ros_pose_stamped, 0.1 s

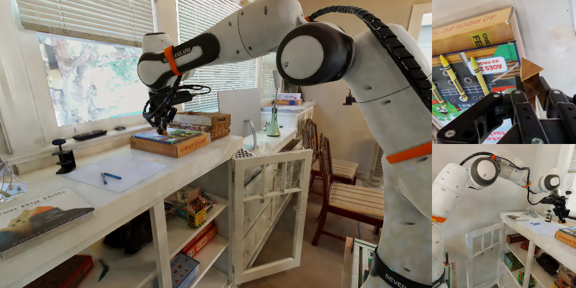R 773 -15 113, 27 -19 -94, 24 96 -12, 21. Camera 125 526 294, 56 -78 -29, -82 -57 -2
pose: {position: {x: 0.7734, y: -0.0150, z: 0.1127}, orientation: {x: 0.109, y: 0.980, z: -0.079, w: 0.147}}
gripper: {position: 0.0208}

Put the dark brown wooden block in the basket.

pose: {position: {x: 0.7799, y: -0.0580, z: 0.1411}, orientation: {x: 0.070, y: 0.981, z: -0.082, w: 0.164}}
gripper: {position: 0.0000}
